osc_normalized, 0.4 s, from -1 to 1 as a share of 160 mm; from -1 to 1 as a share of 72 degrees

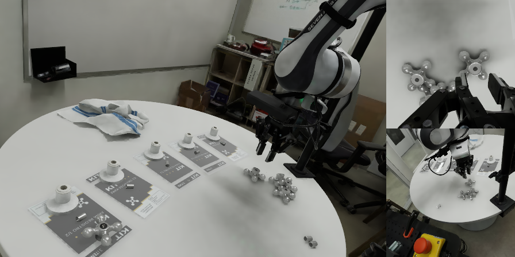R 507 -240 83, 2 2 -100, 93 -37 1, 33. Camera 380 460 403, 43 -81 -41, -80 -55 25

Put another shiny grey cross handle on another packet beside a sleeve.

[-0.004, 0.000, -0.002, 0.000, 0.000, 0.000, 0.23]
